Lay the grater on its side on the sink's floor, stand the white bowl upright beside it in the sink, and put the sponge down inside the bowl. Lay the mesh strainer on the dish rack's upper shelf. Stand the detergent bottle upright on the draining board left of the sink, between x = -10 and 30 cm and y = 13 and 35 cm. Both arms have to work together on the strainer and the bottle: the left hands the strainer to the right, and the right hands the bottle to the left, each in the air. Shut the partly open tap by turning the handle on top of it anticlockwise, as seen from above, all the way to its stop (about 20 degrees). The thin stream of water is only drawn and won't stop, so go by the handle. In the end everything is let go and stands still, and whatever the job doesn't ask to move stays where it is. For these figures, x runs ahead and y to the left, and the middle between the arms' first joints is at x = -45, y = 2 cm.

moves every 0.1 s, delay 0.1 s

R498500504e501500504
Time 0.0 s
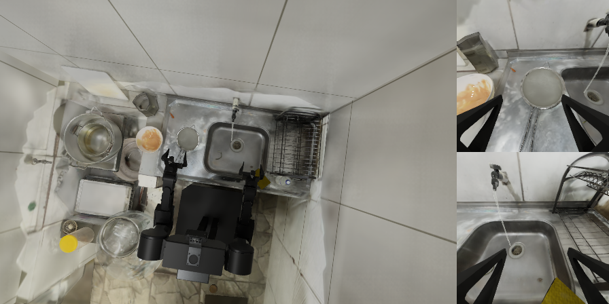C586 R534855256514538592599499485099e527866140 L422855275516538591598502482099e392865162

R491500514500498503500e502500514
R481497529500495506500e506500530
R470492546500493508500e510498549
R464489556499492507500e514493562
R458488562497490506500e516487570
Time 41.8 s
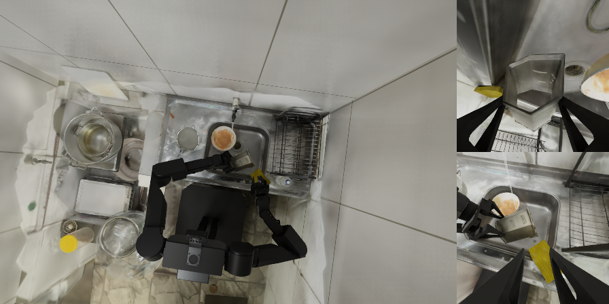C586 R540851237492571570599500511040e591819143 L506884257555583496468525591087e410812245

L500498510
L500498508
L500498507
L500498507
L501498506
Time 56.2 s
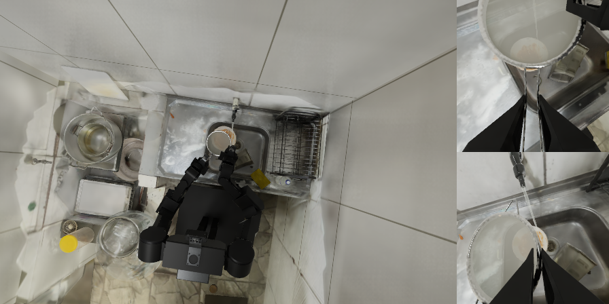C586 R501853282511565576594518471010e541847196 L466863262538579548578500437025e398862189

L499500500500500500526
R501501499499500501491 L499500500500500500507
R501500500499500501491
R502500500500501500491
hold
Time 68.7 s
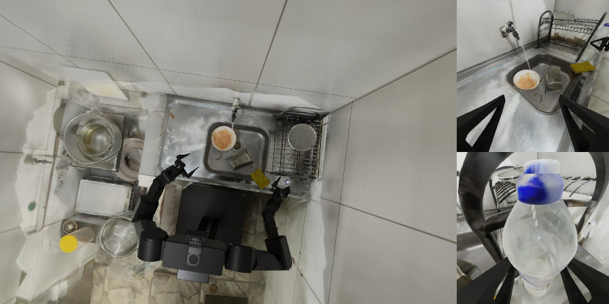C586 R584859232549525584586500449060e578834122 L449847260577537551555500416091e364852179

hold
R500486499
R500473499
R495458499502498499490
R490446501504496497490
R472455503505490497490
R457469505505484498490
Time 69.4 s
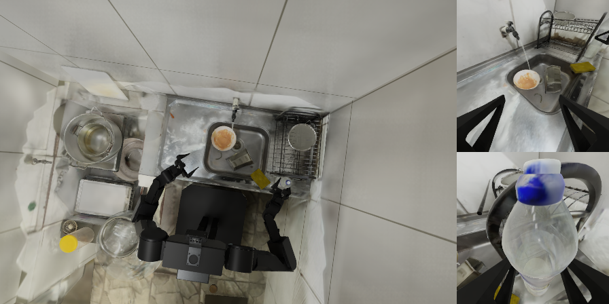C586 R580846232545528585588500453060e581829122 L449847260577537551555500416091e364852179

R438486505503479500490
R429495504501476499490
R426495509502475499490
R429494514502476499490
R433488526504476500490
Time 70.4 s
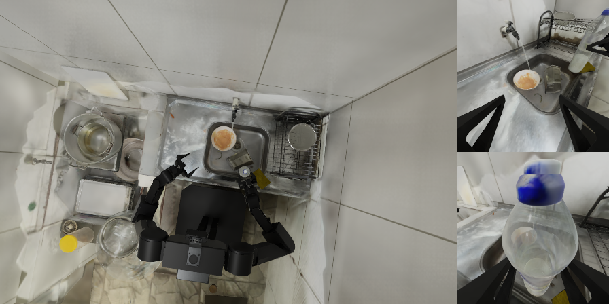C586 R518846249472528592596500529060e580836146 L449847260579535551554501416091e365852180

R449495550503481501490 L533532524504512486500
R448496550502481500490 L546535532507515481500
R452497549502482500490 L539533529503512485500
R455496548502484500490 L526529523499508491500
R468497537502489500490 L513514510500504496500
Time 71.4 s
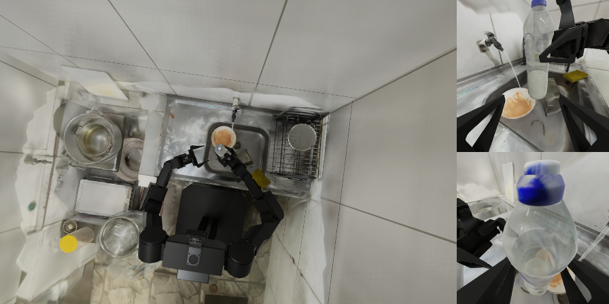C586 R485849278434529570573501569060e566837186 L466862271595506532532500405091e377853196

R497490503503500501490 L503498499
R497490503503500501490 L501498500
R497491502 L501498500
R497492502 L501498500
R498494501 L501498500
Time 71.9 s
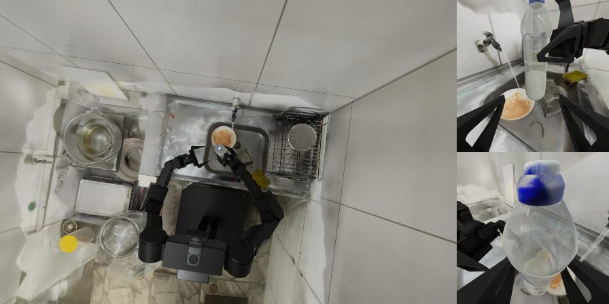C586 R484848279434528570573501568060e566837186 L467862271595506532532500405091e377853196

R499497501 L501498500
hold
hold
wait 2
L513501505
L527502509
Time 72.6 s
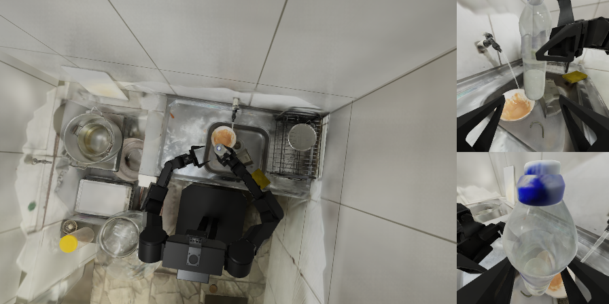C586 R484847279434527570573500569060e566837186 L468861271595505531531501405091e380854197

L538502512
L538506513
L530509512
L525509511
L512508506
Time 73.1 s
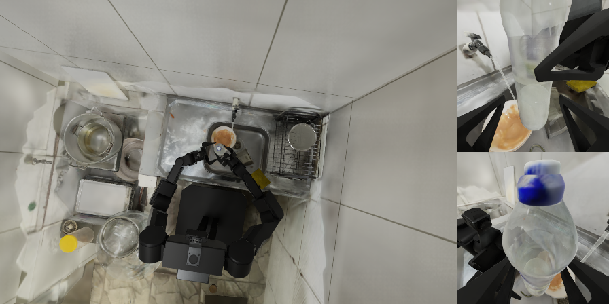C586 R484846279434527570573500569060e566837186 L486860277595504531531501405091e390854203

L502507503
L496507502498499501460
L496507502498499501460
L496507502499499501462
L495507503499499501480
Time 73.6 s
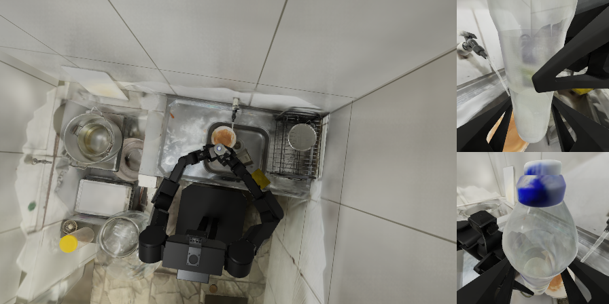C586 R484846279434527570573500568060e566837186 L488860277595504530530501405060e393854205

L495507503499499501480
L496506502499499501481
L497505502
L498504501
L498504501
L498504501
L498504501
L498504501
L498504501
L498504500
L498504500
L498504501
L498503501
L498503501
L498504500
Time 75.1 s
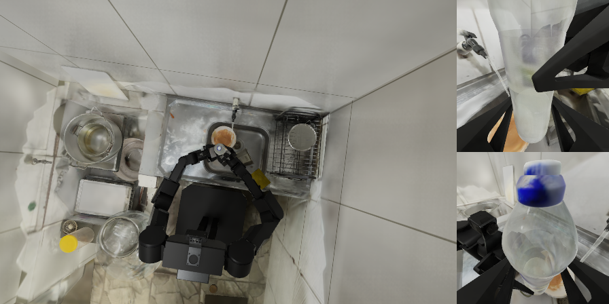C586 R484847279434527570573500568060e566837186 L488861277595504530530500405060e393854205

R500499499500500500524 L498504500
R500499499500500500524 L498503500
R500500499500500500520 L499502500
R502509500 L504488496502502497490
R502511500 L507484495503502496490
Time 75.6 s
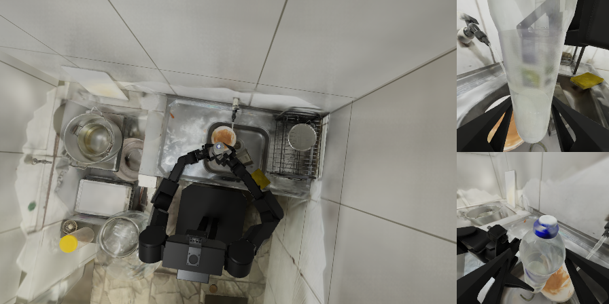C586 R483843279433524571573499569083e566837186 L486866278594508532532499405060e392854205

R501509499 L505489497502501498490
R501508499 L503493498
R510503490 L502497498
R519497480 L502498499
R536496463 L502498500
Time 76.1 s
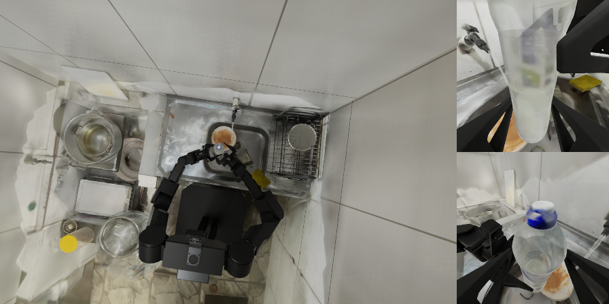C586 R485844278434525571573499568083e568836184 L486863278595507532532500405060e392854205

R547497452499500499500 L502499500
R553509450497500497500 L488499503500498499490
R552517453496500496500 L475499507500495499490
R552525456495501496507 L451499514500490500490
R552528456494501496507 L432504517500487502490
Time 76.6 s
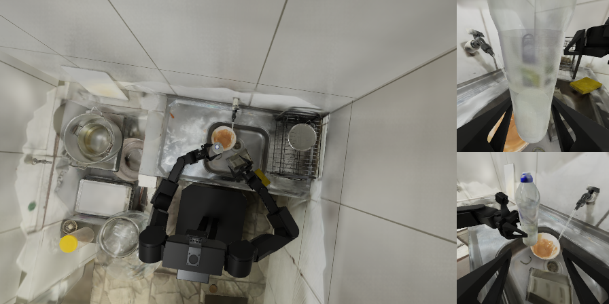C586 R511849256436531570573499568085e586824161 L481861279593504536536499407060e388854203

R553529457494501495508 L422506520500486502490
R554528459495501495500 L424503520500487501490
R555530459494502495505 L430502520501488501490
R558533459493503494500 L432504518501488501490
R558535459493502494506 L438513516499491501490
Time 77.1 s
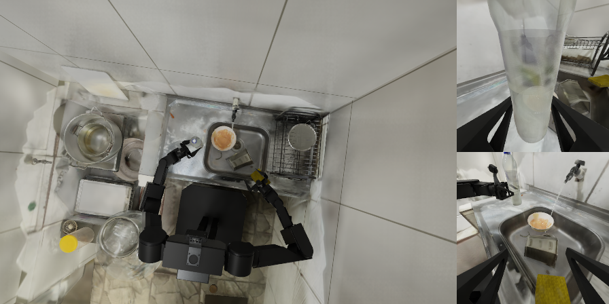C586 R535860236438539568574500567095e596807144 L448861289584503554554501416060e374851196

R558535460493502493500 L441523515498494502490
R555538464492503493500e507473494 L453526513498497503490
R551540466491503493500 L463523512498497503490
R537535474492502493500 L480508511
R526528480494502495500 L491498508
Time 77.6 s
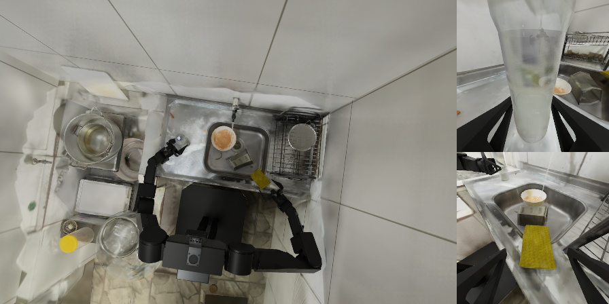C586 R559875221445551566576499565099e600795139 L429871292580505560560498420060e366848195

R512516487496500498500 L495496506
R505509491497500499500 L495497505
R501505494 L495497505
R499504494 L495497505
R499504494 L495498504
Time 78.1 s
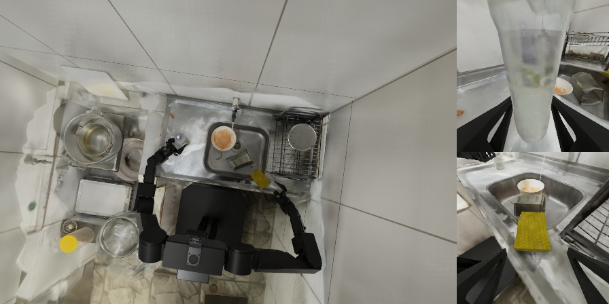C586 R562878220446553565577499564099e600795139 L429870293580505560560499420060e366847196

R499505494 L497500502
R499504495
R499502497
R500501498
hold
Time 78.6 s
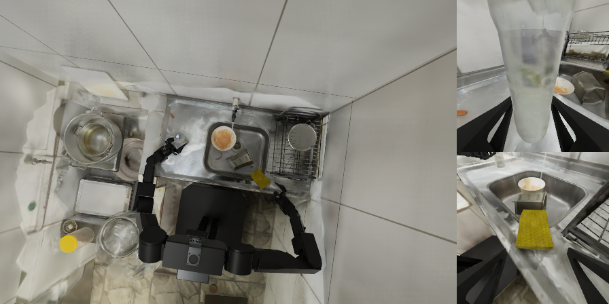C586 R562879218446554564576500565099e600795139 L428870294580505560560499420060e366847197

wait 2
L500506500
L500513500
L500515500
L501515500
L501514500
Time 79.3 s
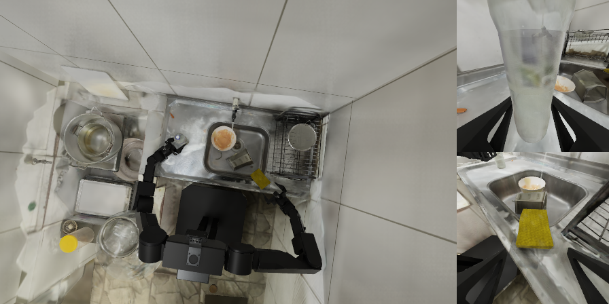C586 R562879218446554564576500565099e600795139 L428872294580504559559501419060e366846198

L501517499
L502517496
L503516495496500501490
L503516494496500501533
L503516494496500501533
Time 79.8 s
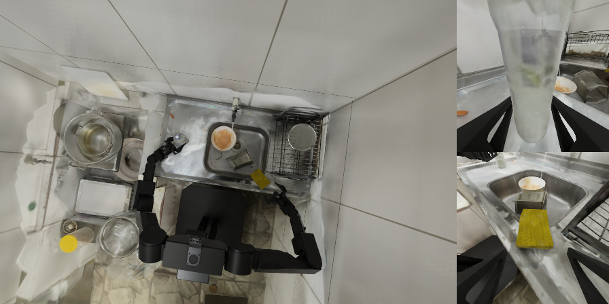C586 R562879218446554564576500565099e600795139 L427873295581502559559502419065e366846199

L503515494497500501527
L504511494498500500507
L504507496
L502505497
L500505497
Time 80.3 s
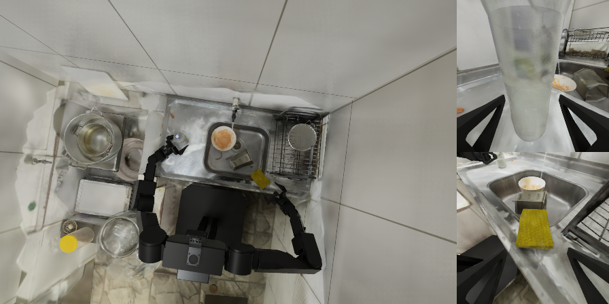C586 R562879218446554564576500565099e600795139 L428875295581504559559501419091e367846199

L499504497
L500503498
L500502499
hold
hold
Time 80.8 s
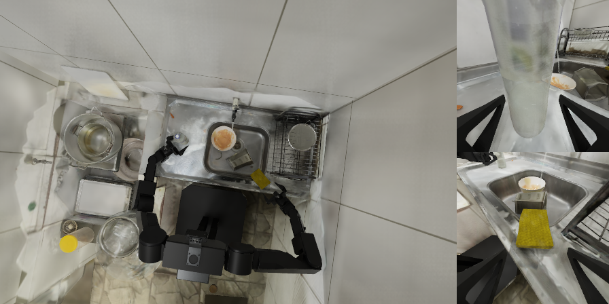C586 R562879218446554564576500565099e599796139 L428876294580504559559500419091e365846197

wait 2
R493505506 L489499491
R486511512 L477498483
R480513520 L462494472499498502500
R478512525502499503500 L451485470498495504500
R485508525503500501500 L462464470496489509500
R491507523 L479450472494483512500
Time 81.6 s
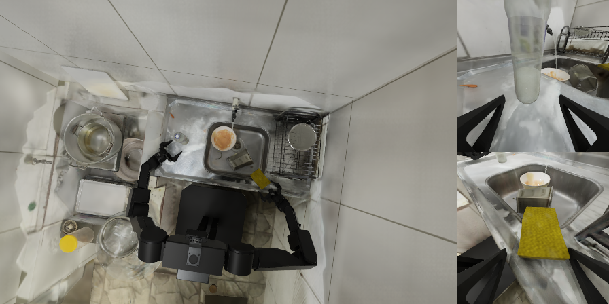C586 R555886223445555563575501566099e597804140 L412877283573518566568496427091e358846184

R494504514 L497441474499488508500
R495503509 L503444480500491505500
R497502504500500501460 L503463491502496503500
R497502504500500501460 L505480497503500500500
R499501505500500500464 L501492501
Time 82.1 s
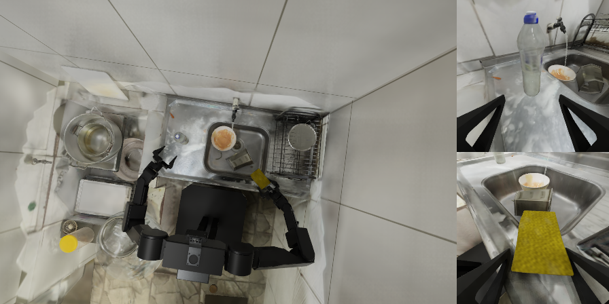C586 R553887225445554563575501566067e596808142 L412861275561526575577501437091e353846167

R501499506501501500483 L499495501
R501499505501501500482 L499495501
R500499503501500500482 L498496501
R499499503 L498496501
R499498502 L499498501
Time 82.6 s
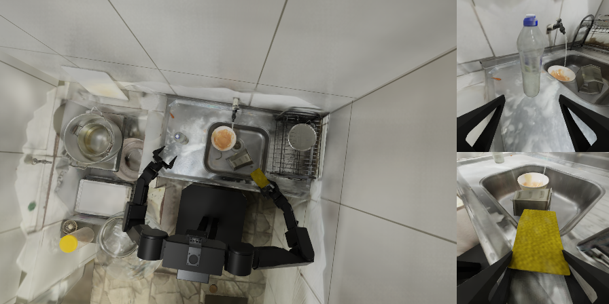C586 R554888226445554564576500565068e596808142 L411860275561526575578500437091e353846167

R499498501
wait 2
R499486501
R498474502
R493463508500501500490
R489460514500502500490
